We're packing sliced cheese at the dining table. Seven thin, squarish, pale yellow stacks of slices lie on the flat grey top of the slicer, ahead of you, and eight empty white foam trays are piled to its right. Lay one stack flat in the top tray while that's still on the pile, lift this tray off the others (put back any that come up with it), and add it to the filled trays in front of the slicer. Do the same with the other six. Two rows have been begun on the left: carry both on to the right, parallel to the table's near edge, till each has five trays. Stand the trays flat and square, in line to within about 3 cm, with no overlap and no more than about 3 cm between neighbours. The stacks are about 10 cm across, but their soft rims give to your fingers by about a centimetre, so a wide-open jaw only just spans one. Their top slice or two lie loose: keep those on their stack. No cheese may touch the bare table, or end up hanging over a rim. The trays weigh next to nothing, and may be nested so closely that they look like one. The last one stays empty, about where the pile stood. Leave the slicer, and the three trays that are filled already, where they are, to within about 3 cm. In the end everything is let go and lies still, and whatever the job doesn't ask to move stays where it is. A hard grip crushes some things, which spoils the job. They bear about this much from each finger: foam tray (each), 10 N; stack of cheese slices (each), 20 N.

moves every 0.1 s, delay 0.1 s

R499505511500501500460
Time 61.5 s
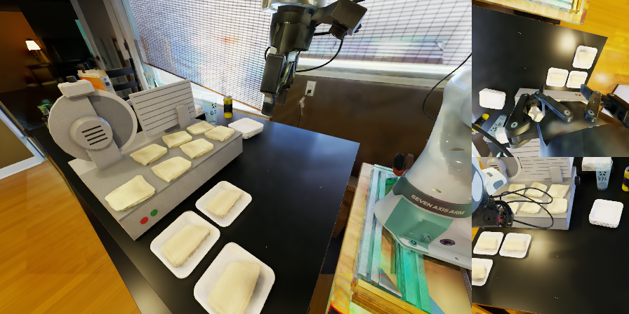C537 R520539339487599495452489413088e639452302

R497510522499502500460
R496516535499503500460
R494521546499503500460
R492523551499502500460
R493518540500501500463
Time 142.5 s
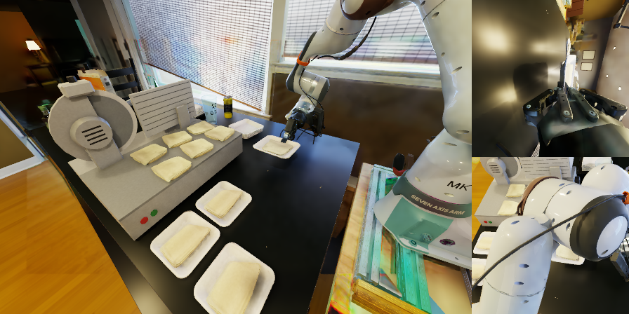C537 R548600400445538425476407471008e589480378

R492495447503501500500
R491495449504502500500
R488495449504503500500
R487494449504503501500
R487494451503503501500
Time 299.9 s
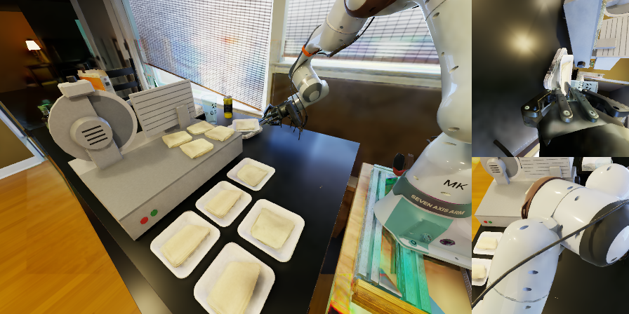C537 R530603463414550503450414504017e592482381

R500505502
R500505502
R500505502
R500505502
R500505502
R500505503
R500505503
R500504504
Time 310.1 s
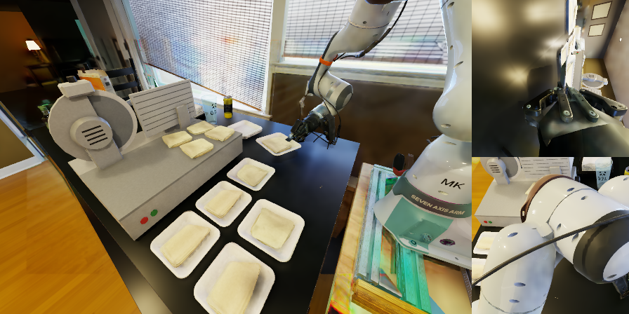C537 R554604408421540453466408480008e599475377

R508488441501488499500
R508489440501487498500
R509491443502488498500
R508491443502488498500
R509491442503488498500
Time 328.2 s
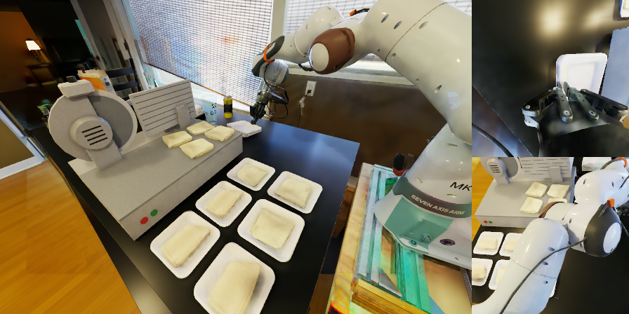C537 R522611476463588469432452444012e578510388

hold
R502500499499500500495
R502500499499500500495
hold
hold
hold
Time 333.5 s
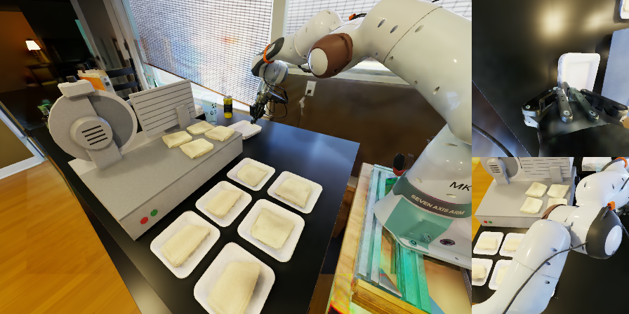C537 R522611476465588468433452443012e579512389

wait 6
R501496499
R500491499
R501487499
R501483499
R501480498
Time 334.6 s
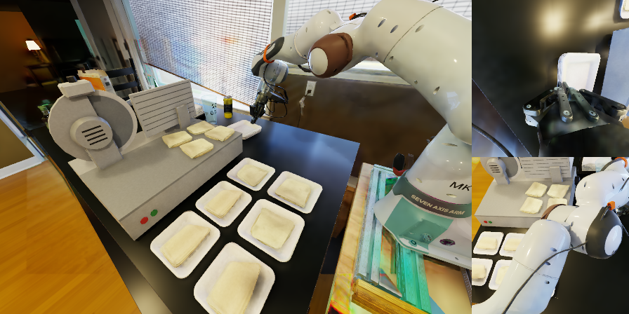C537 R522610477464588469433453442007e579512389

R501478497
R502482496
R502487494
R503491492
R503494492
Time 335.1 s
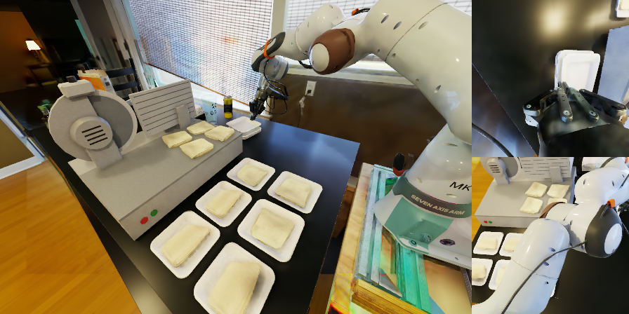C537 R522606478464588470433453442007e579510389

R503494492
R502494492
R502494493
R502495495
R502497497
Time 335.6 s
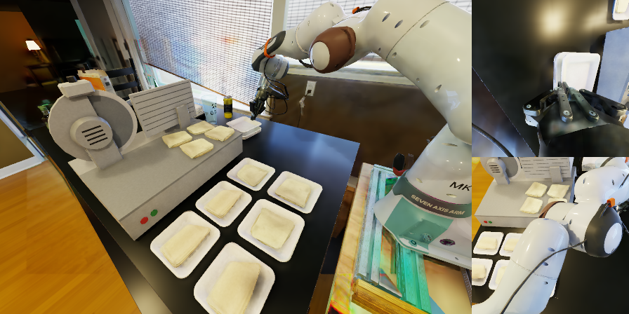C537 R522605476464588469433452443007e579509388

R501499499
hold
hold
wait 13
R500501499500504500500
R501501497500507501500
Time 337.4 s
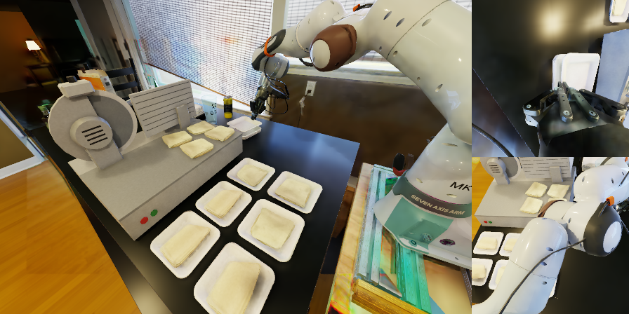C537 R522604476465588468433452443007e579507388

R503501493500514501500
R503500488501520502500
R504496483501525502500
R506493477500527502500
R507491473500528502500
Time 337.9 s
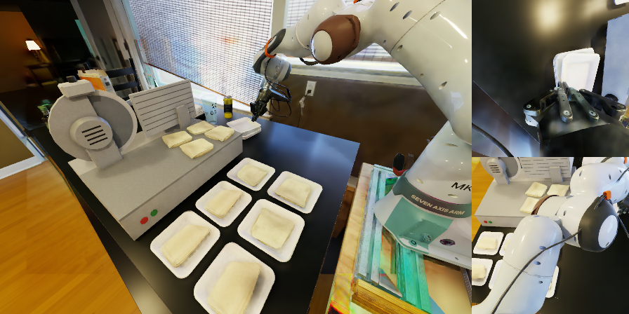C537 R523607476459588477422453458007e577500384

R509491471500528502500
R510491470500528502500
R510492470500528502500
R510493471500526502500
R510493473500524502500
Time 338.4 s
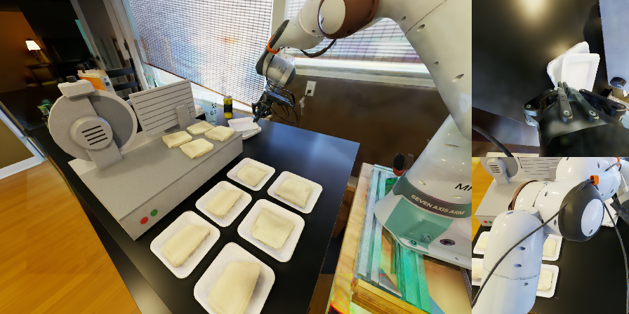C537 R524606471454588491414453482007e575488377

R509493478500517501500
R507494482500512501500
R506494486500509501500
R504497490501507501500
R503500492501505501500
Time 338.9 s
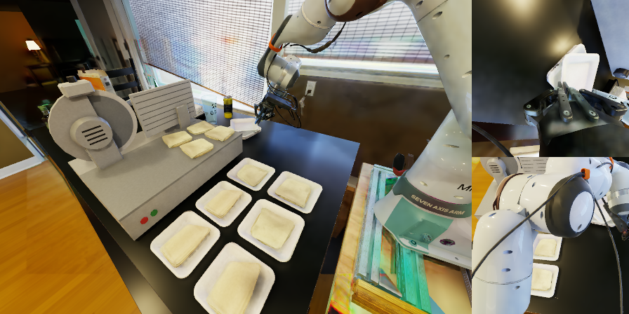C537 R526606466452588498412452497007e575481372

R502503493501504501500
R501504494501503501500
R500504495
R500503496
R499502497
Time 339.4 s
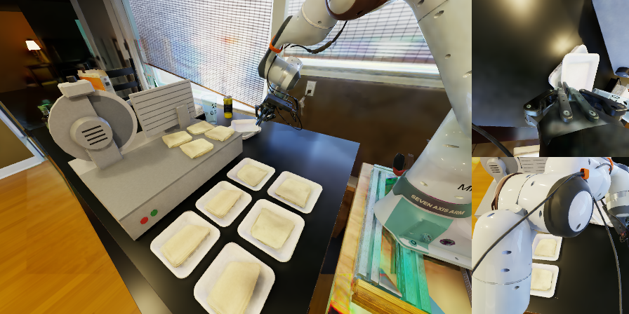C537 R527607465452588499412452500007e575481371

R499501497
R499501497
R499501497
R499501497
R499501497
R499500497
R500499497
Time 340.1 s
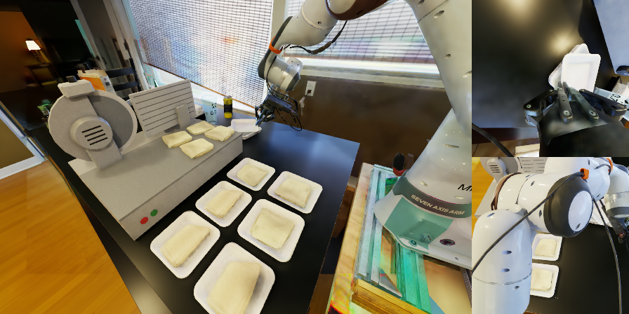C537 R526608465452588501412452501007e575481371

R501499497
R501499497
R501499499
hold
hold
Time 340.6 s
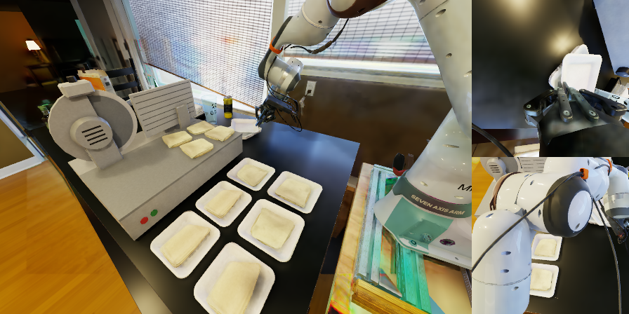C537 R527608464452588501412452500007e575480371

hold
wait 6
R500498501500500500509
R500498501500500500509
R503494500500500500507
R505490500
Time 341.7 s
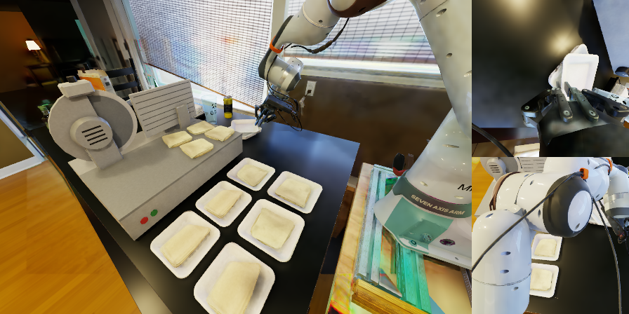C537 R527607465451587501413451500017e575479370

R510480499
R513471498499501499500
R513455495497504496540
R510442492495507494540
R500433484493512492540
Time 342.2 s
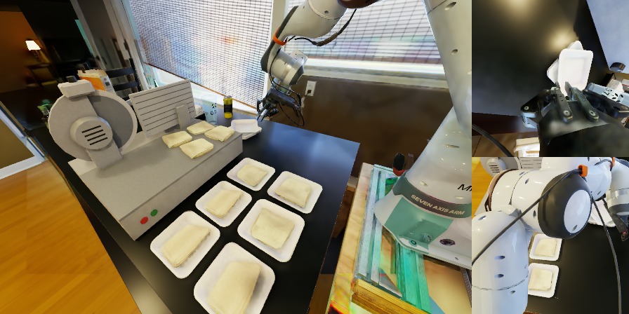C537 R529599467452588504412452501025e577475368

R492429477493515490540
R482449465493514490540
R477470457493513491540
R475489453494512491529
R486501466495510492520
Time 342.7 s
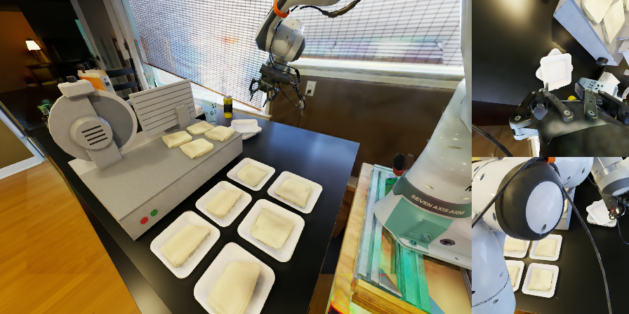C537 R522576458460592504410460518078e579464355

R486504469497510492510
R485504470498510493500
R480503467498510492500
R484501473499508494500
R482500472499509494500
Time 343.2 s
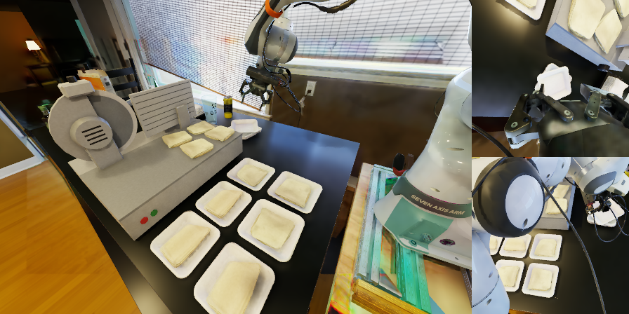C537 R514578448466594504410467527088e577462348

R482500471499510493500
R479499468498511492500
R483499475499509494500
R481499474500509494500
R481500473500509494500
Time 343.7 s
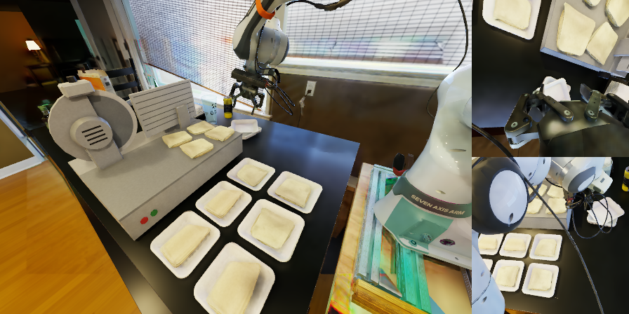C537 R504578436472596504411473536088e574461342

R478500469499510493500
R483499475500508494500
R481499474500509494500
R481500474499510493500
R478500470499511493500
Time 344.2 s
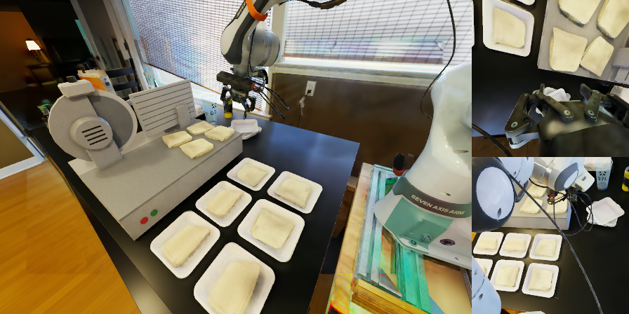C537 R495578425477597504413478543088e572461337

R483500476499509493500
R481501475499508493500
R480501474498509492500
R476501472498510491500
R479501480499508492500
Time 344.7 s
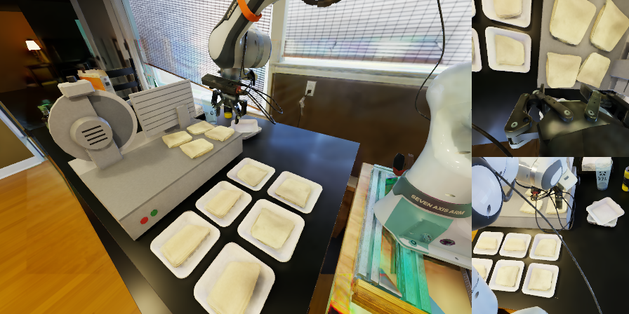C537 R486578412482598503417483553088e570461332

R476501481500509492500
R475503480500510491500
R472503476500511490500
R476503483501508491500
R475503483501508491500
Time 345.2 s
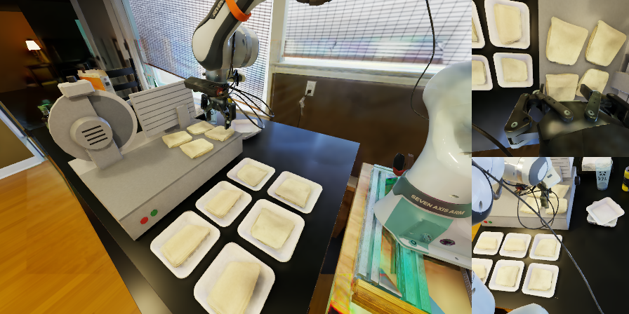C537 R477577400487599501421489560088e566462328

R477504485501508491500
R478503486501508491500
R479503488501508492500
R483503491502507492500
R486503494502506493500
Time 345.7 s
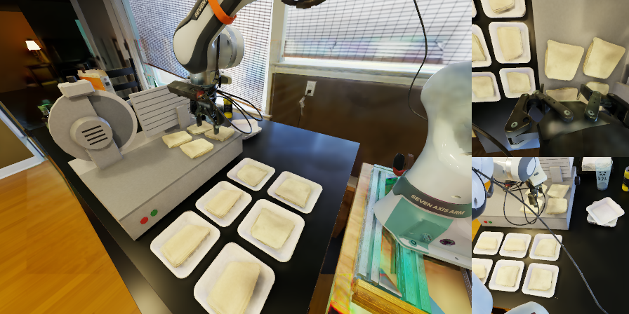C537 R470578392492600499425495566088e562465325

R488502496502505493500
R490502497502505494500
R490502498502504494500
R491502498503504494500
R491502497502504494500
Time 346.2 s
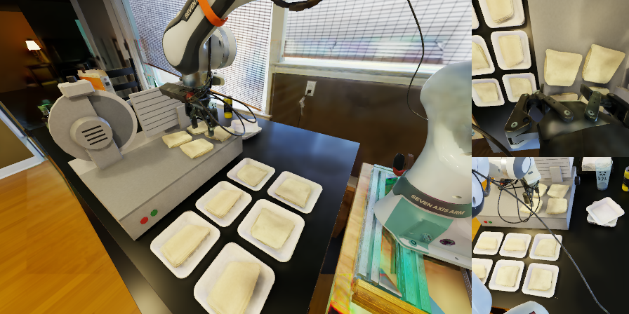C537 R467578389494600498427497568088e560467324

R491502497502504494500
R493502499503503495500
R494503501503503495500
R496503503503503495500
R497503504503502495500
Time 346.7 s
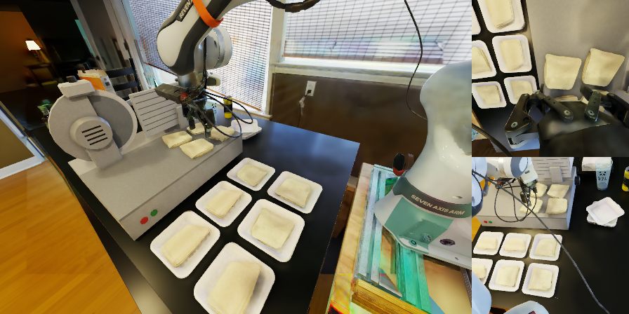C537 R465578387495600498428498569088e558468323

R498502504503502495500
R498502504503502495500
R498502504502502496500
R498502503502501498500
R499501502
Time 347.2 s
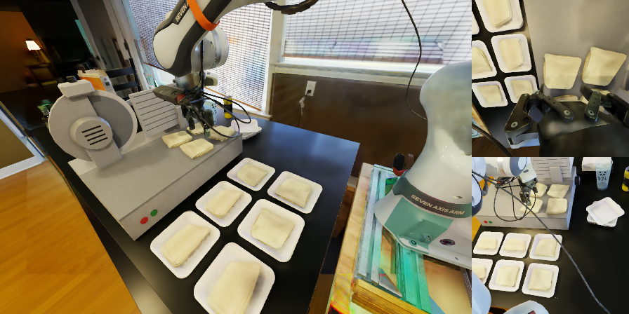C537 R464578388499600500429499570088e557470323

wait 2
R501498499
R501499499
R501499498
R501499498
R501499498
R501499498
R501499498
R501499498
R501499498
R501499498
R501499498
R501499498
R501500498
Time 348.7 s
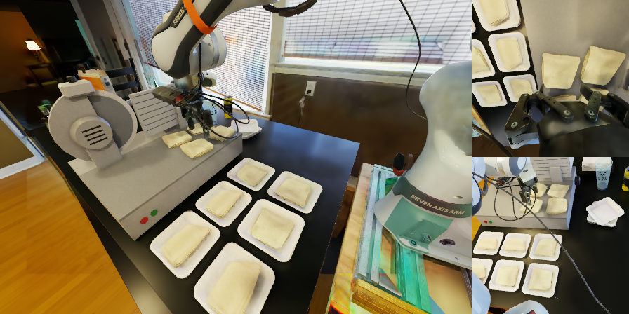C537 R464579389499600501429499570088e556471323

R502501498
R502501498
hold
hold
hold
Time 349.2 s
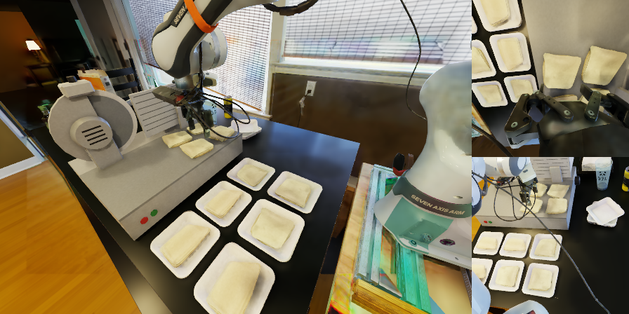C537 R464579388499600500429499570088e556470323

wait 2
R501510503500500500494
R502520506500499500494
R503528508500499500504
R502534511501499501507
R498533511501499501505
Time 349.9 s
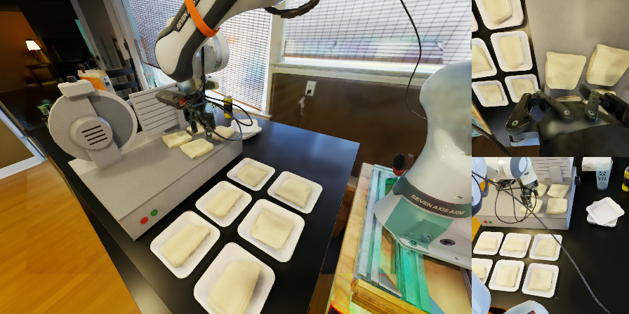C537 R467583388501600499428501570088e556471323

R495530510
R493524508
R492519508
R492515507
R492513507
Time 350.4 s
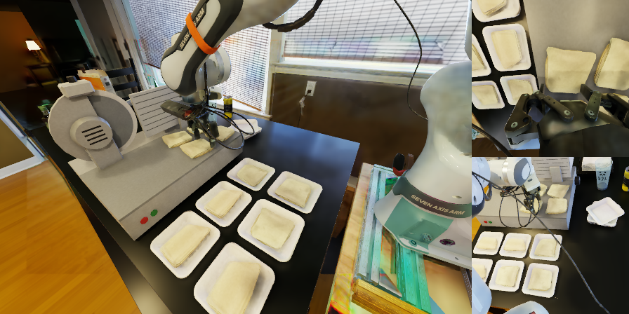C537 R468590389501600500428501569088e554473323

R489511504
R486510501
R483509499
R481508498
R480507498
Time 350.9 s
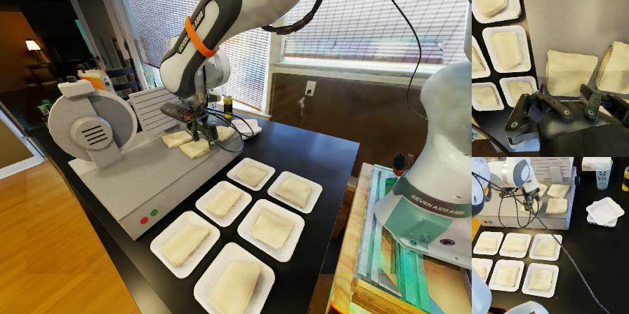C537 R467591387501600499428501569088e553473323

R480508498
R481508499
R481508500502502501500
R481507500502503501500
R481507500502503501500
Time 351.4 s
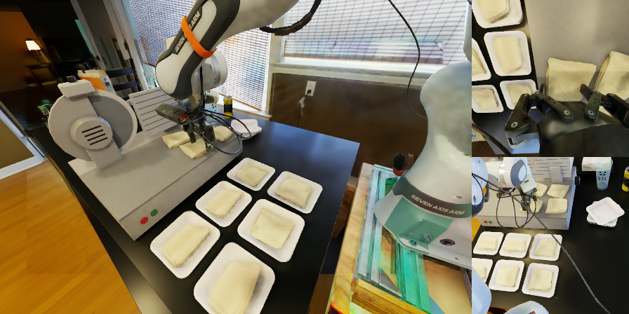C537 R464591384500600499426501568088e553474323

R483507501502503501500
R485508503501503501500
R487508505501503501500
R488508506501503501500
R488507507501503501500
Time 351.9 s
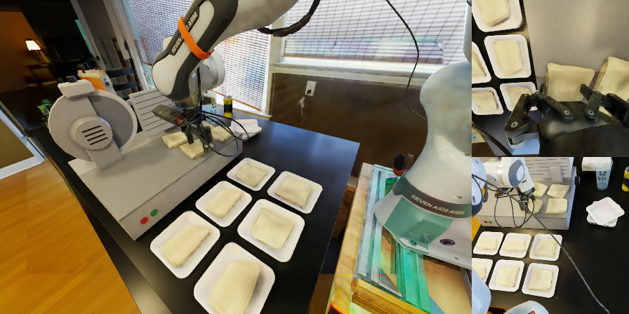C537 R462591383500600499426500568088e552474322

R488507507501503501500
R490507507
R492507506
R494507505
R496506505
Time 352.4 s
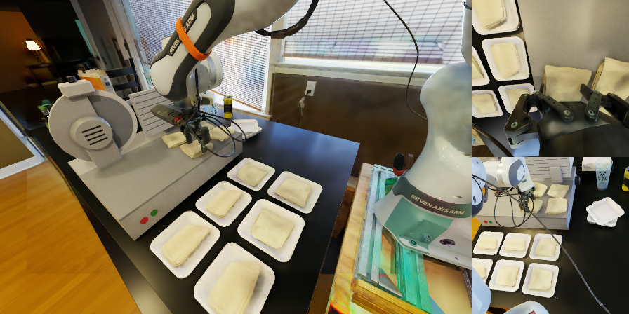C537 R460591383499600499428500569088e552475322

R497506504
R497506504
R497506504
R499500503
R500494501
R505492507
R509491511
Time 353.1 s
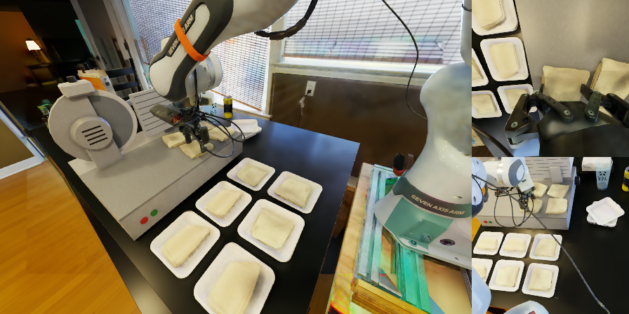C537 R460591384498600500428499569088e551476322

R512491514
R511493509
R512494507
R512495506
R513496506499497499500
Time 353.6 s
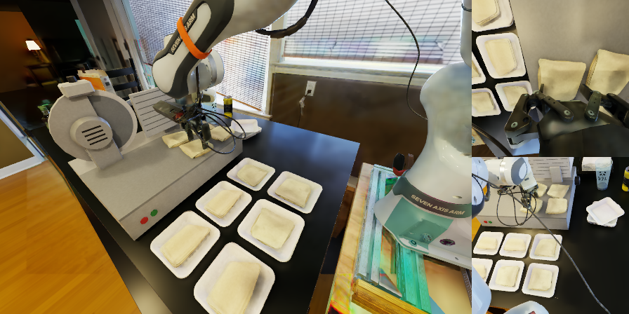C537 R461590388498600501429498571088e551476323

R514496507499497499500
R514496507499497499500
R515496507499497499500
R514496504499497499500
R512497501499497499500
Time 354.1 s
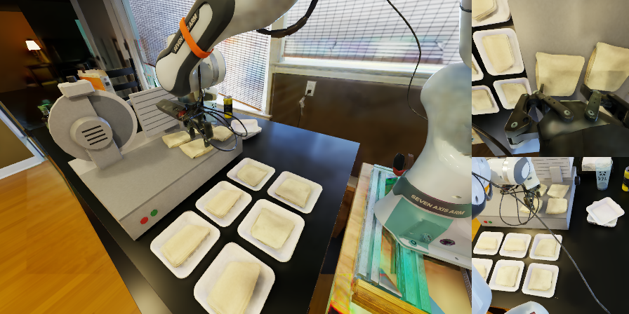C537 R463589391498600501429498571088e551476324

R511497499499497499500
R510496498499497499500
R510496498499497499500
R510496498499497499500
R510496497
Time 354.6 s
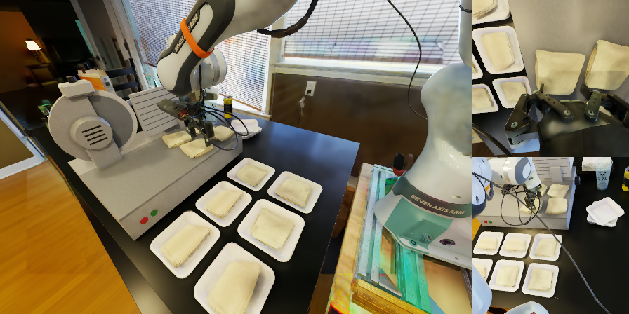C537 R463590392499600501429498570088e552475324

R508496497
R506495496
R504495497
R502497497
R501499499
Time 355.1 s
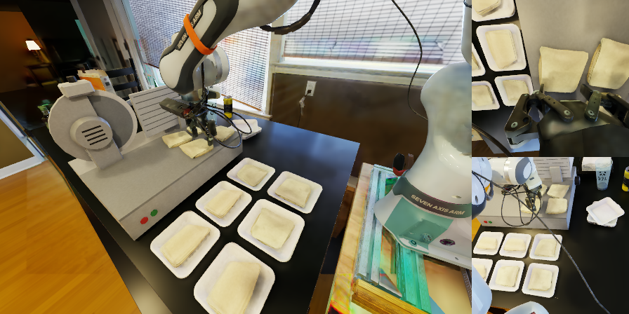C537 R465588391499600500428499569088e553474324

hold
R500502501
R500502502
R499501502
R499501502
R498501501
R498501501
R498501501
R498501501
R498501501
R498501501
R498501501
R499501502
R499501502
R498505502
R498509502
R498511501
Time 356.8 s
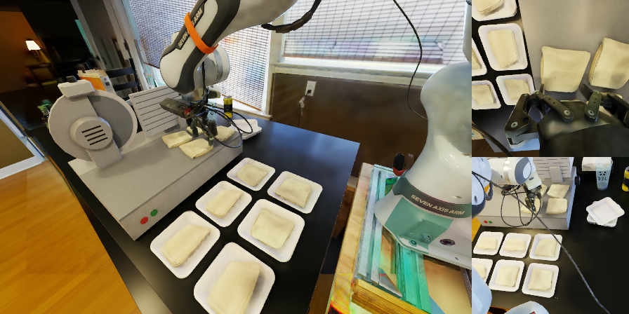C537 R466589391499600500427499569088e553474324

R497511501
R495510501
R494508501
R490505498
R486503494
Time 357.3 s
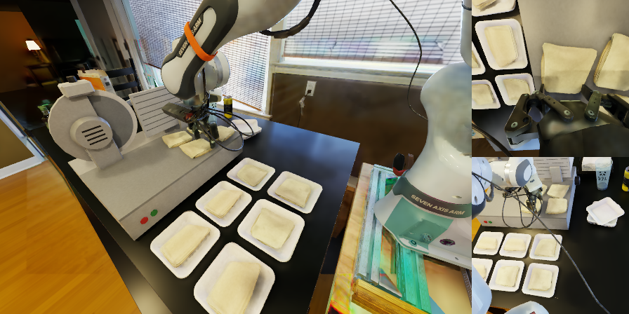C537 R467592391502600501427501569088e552475324

R483502491
R481502489
R482502489
R484502490
R486502492
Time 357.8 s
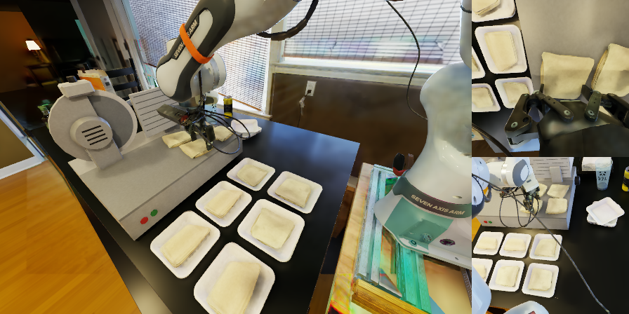C537 R464592388501600501427500569088e551476323

R487502492
R487502492
R487502492
R489502493
R491502495
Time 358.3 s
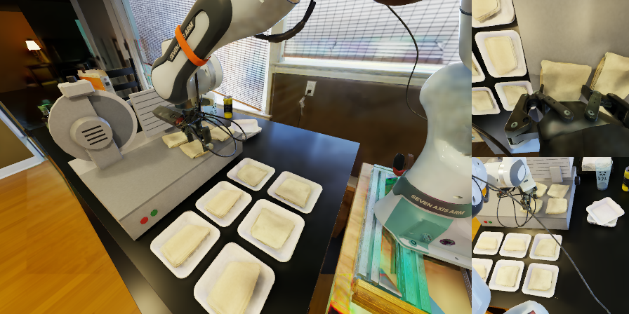C537 R461592386501600502427499569088e550477322

R493502496
R494501497
R494501497
R495501497
R495501497
R496501499
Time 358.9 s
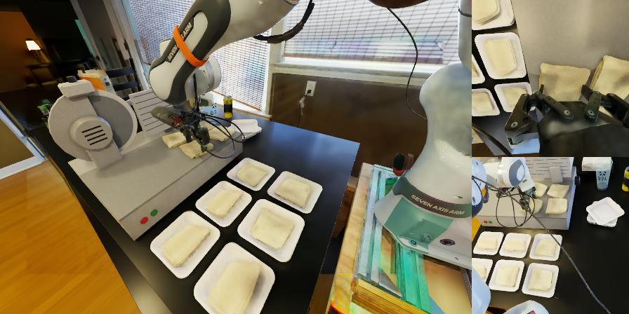C537 R460592385500600502427499569088e550478322

R498501500
hold
hold
hold
hold
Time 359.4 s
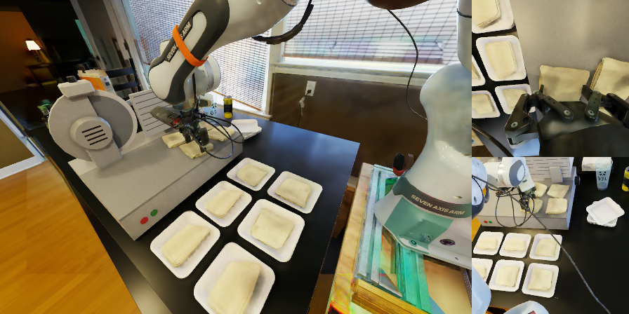C537 R459593385499600500428499569088e550478322

hold
R500500501500500500495
R500500501500500500495
hold
R499500502
R499498501
R499495500
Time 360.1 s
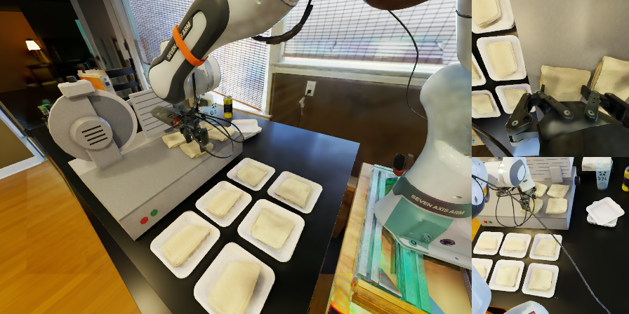C537 R459592385500600500428500570084e550478322

R499488500
R499482500
R501470499
R504458499
R507454497
R510454495
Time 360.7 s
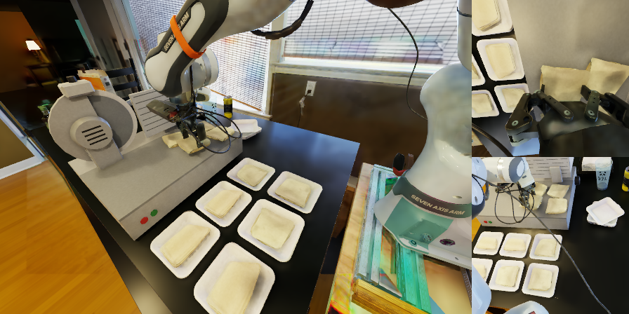C537 R456585387497600501428497569084e551477323

R511466494
R512478493500500497500
R512488494501500496500
R512493495501501496500
R512495495501501496500
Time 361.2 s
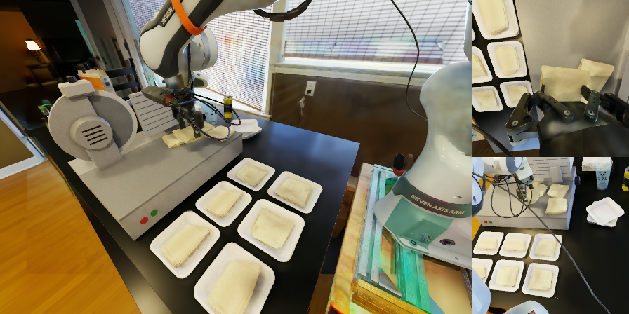C537 R456578386496600500427497569084e553474323

R512494495501501496500
R510494496
R508495496
R506496497
R505498498
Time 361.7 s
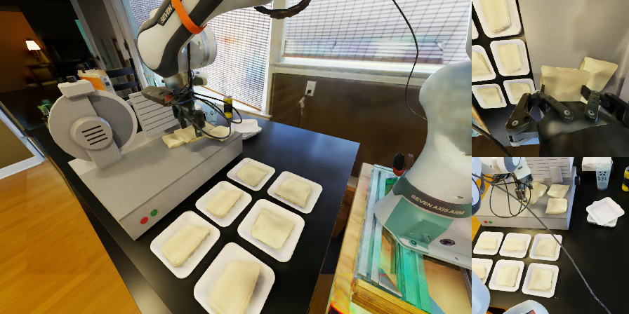C537 R458577385500600501428499569084e554473322

R503500499
R502501499
hold
hold
R498501500
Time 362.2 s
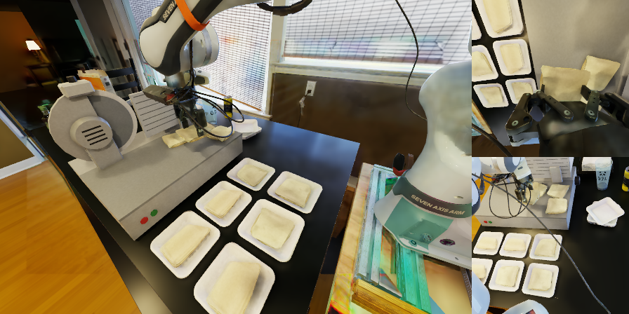C537 R460577385500600500428500569084e555472322

R498500501
R498500501
R498500501
R498500502
R498500502
R498500501
R498500501
R498500502
R498500501
R498500501
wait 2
R500501503e499501501
R502502509500498500500e498502503
R505503519500495500500e497504507
R509504531500492500500e496506511
R513506544500489500500e494509516
